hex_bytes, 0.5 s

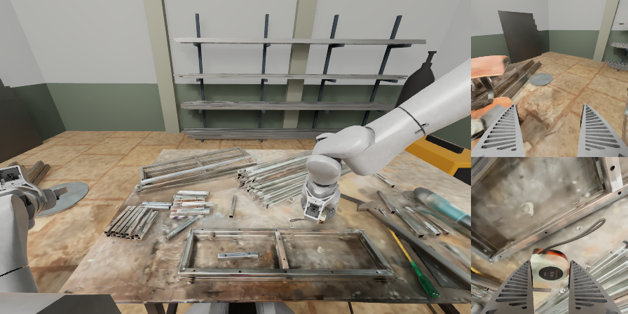R 292 482 508, 27 87 42, -84 1 54, 71. L -630 403 484, -60 44 67, 75 3 66, 119. Base. Camera 565, 0 46 89, 100 -1 0

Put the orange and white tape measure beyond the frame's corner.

6005E39248BC800959BF3800800800800800800023800800800
